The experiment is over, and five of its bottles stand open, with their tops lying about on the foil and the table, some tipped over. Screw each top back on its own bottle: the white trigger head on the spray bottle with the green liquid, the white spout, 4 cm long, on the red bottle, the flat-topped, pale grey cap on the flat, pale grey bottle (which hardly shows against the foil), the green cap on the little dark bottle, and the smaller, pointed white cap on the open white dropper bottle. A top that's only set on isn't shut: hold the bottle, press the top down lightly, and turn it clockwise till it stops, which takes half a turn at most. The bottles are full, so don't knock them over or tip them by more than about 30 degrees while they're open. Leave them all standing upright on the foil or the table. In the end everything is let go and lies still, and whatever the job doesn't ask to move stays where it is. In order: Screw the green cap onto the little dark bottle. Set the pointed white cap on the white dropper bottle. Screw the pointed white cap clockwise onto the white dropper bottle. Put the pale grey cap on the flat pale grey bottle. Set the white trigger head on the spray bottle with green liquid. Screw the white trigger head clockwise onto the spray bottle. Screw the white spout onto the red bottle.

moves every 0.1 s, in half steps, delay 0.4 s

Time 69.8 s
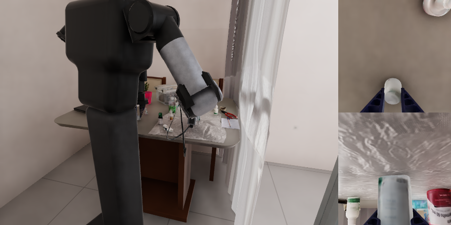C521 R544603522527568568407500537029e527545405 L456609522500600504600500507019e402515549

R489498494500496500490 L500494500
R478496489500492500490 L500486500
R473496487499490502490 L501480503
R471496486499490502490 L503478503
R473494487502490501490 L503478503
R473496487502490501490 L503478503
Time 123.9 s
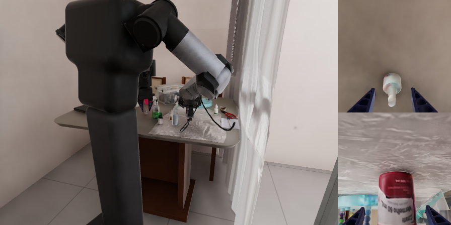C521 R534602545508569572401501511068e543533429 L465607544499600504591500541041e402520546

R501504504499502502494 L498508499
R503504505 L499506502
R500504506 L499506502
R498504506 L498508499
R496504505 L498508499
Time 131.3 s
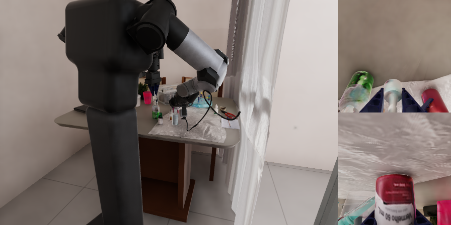C521 R512603551483569570403500476035e543529440 L481584549500600502557498582021e414511549

L565502502499456504490e574488468
L556502497501460504490e571486465
L548502495501462504490e560486465
L537502496501468503490e551488468
L528500497501474503490e539490473
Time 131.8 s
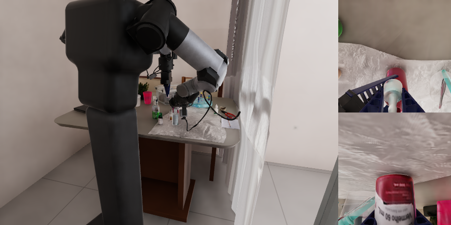C521 R512603551483569570403500476035e543529440 L501584550499600499517501599021e433510543

L520500498501480503490e530492478
L511498497501488503490e520494485
L504498501e508496494
hold
hold
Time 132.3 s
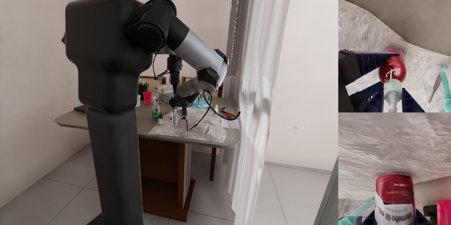C521 R512603551483569570403500476035e543529440 L511585548496600499488501599021e447507535

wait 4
L502502501
L504508499
L505512497
L500514500
L499514502
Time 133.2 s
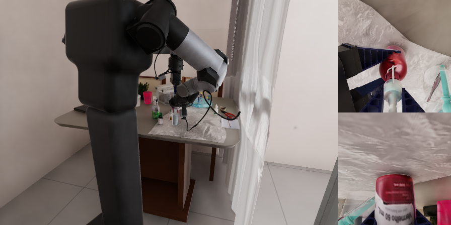C521 R512603551483569570403500476035e543529440 L512585549495600499484500599021e449507534

L498516499
L498516499
L498516499
L498516499
L498514499
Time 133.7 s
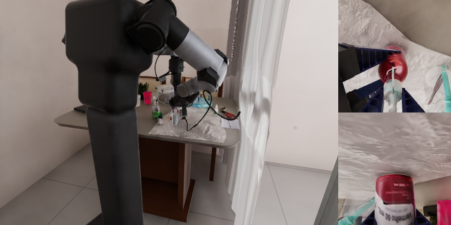C521 R512603551483569570403500476035e543529440 L512587548496600499484500599021e450507532

L498512499
L500508500
L498506499
L498506499
L498504499
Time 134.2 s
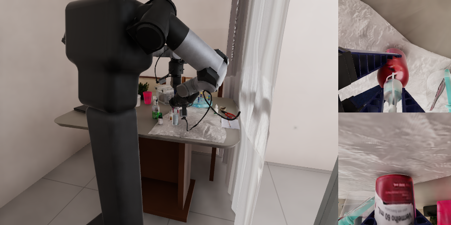C521 R512604551483569570403500476035e543529440 L512590548496600499484500599021e450509532

L498504499500528500490
L498506499500558500490
L498506499500566500490
L498504499500564500490
L498504499500564500490
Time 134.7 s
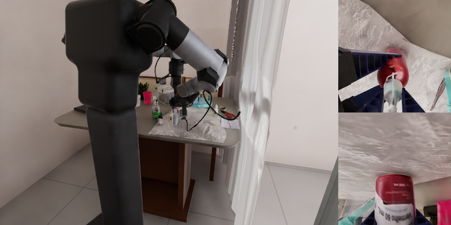C521 R512604551483569570403500476035e543529440 L512590548496600499489500599021e451509531

L498504499500566500490
L498504499500566500490
L498504499499566502490e504488499
L498504499499566502490e504488499
L498504499500566500490
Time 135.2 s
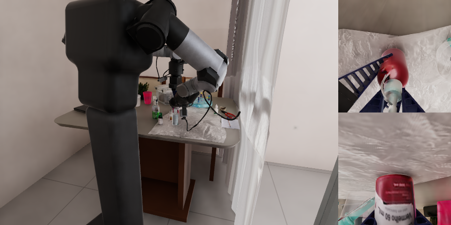C521 R512604551483569570403500476035e543529440 L512590548497600502548500588021e451508532

L500506500500564500490
L500506500500564500490
L500504500500566500490
L498506499500566500490
L498510499500564500490
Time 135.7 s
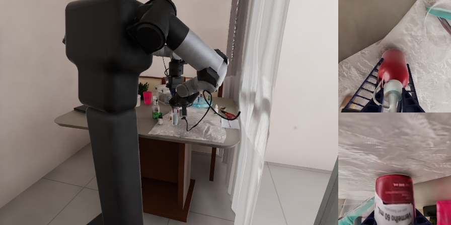C521 R512603551483569570403500476035e543529440 L512591549498600504590500543021e451506532

L498508499500566500490
L498508499502566501490
L498506499502564501490
L496506499499566502490
L496504499499566502490
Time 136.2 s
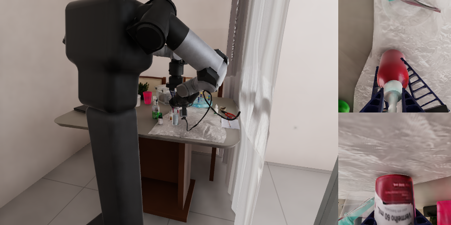C521 R512604551483569570403500476035e543529440 L512591549501600504598499481021e452506531

L496504499500564500490
L496506499500566500490
L500500500500500500490
L500500500500500500490
L500500500500520500490
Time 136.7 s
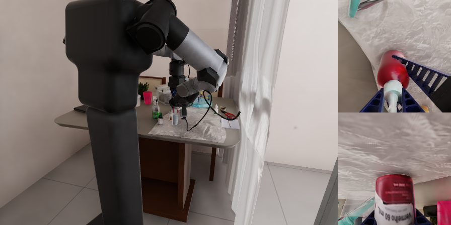C521 R512604551483569570403500476035e543529440 L513591549503600503569500428021e452505531

L500500500500508500490
L501500498500498500490
L499504497499494502490
L499506497
L501506498500494500490
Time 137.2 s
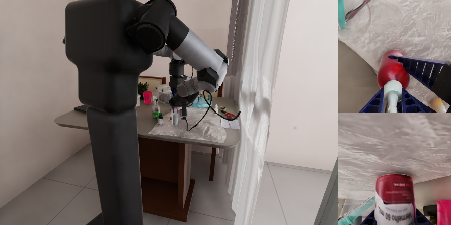C521 R512603551483569570403500476035e543529440 L513591549504600502554500416020e452505532

L501504498500524500490
L499504497500558500490
L499504497500566500490
L500500500500500500490
L500500500500500500490
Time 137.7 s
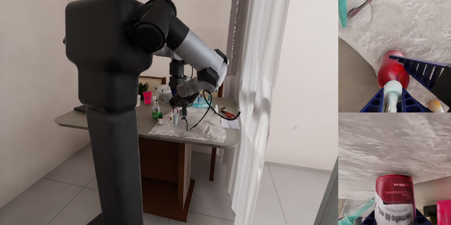C521 R512604551483569570403500476035e543529440 L513592549504600502554500416021e452505531

L500500500500520500490
L500500500500508500490
hold
hold
R500500500500498500517 L500500500500500500516
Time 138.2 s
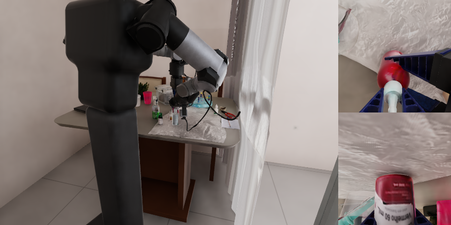C521 R512603551483569570403500476035e543529440 L513592549504600501529500404021e452505531

R500500500500498500517 L500500500500500500516
R500500500500500500515 L500500500500500500513
R501504496
hold
hold
hold
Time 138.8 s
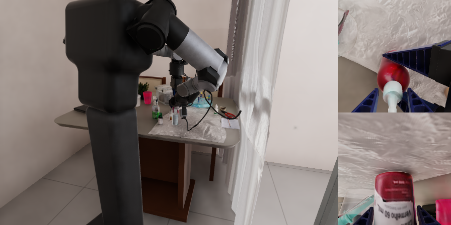C521 R512603551482569570403500476050e543529441 L513592548504600501527500404034e452505531

R508470490500500500522 L500456500500494500511
R515440480500500500522 L500410500500486500511
R520424458502500501513 L506388500501492498506
R515424435 L505390497
R507458454 L503434499
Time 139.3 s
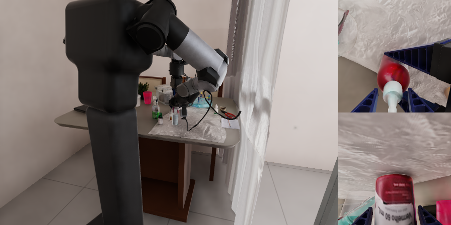C521 R512603551483569570403500476056e544528439 L512590548504600501528500404037e452504532

R497484489 L502480501
hold
hold
hold
hold
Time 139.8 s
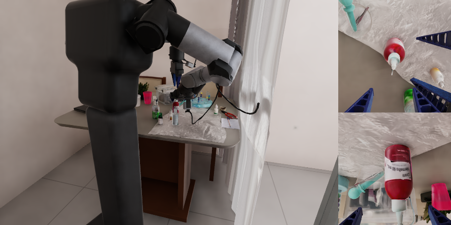C521 R516588541482569570403500476073e552521429 L513569549504600502533500406045e449494537

hold
hold
hold
hold
hold
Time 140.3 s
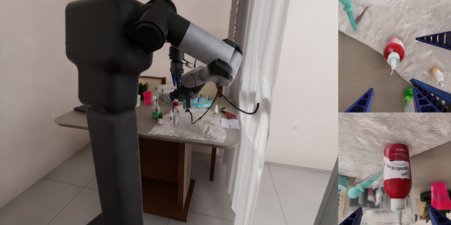C521 R516588541482569570403500476073e552521429 L513569548504600502533500406045e449494537

hold
hold
hold
hold
hold
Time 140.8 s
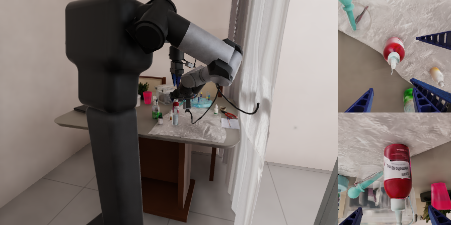C521 R516588541482569570403500476073e552521429 L513569548504600502533500406045e449494537

done
